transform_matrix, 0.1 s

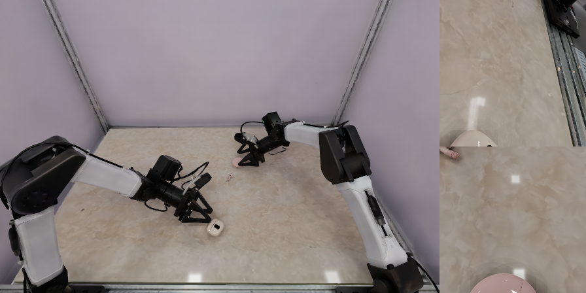R 494 -85 37, 2 80 -60, 100 -1 2, 63. L 212 37 75, -30 -88 -38, -79 1 61, 68. Camera -153 -16 674, 75 2 -67, 1 -100 -2
right matrix: -0.007 1.000 0.023 0.494 0.597 -0.014 0.802 -0.085 0.802 0.020 -0.597 0.037; gripper: 0.063
left matrix: 0.532 -0.793 -0.297 0.212 -0.480 0.006 -0.877 0.037 0.698 0.609 -0.377 0.075; gripper: 0.068

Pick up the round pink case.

right matrix: 0.021 1.000 0.022 0.492 0.620 -0.030 0.784 -0.081 0.784 -0.003 -0.621 0.014
left matrix: 0.525 -0.799 -0.294 0.213 -0.478 0.009 -0.878 0.036 0.704 0.601 -0.377 0.077; gripper: 0.069
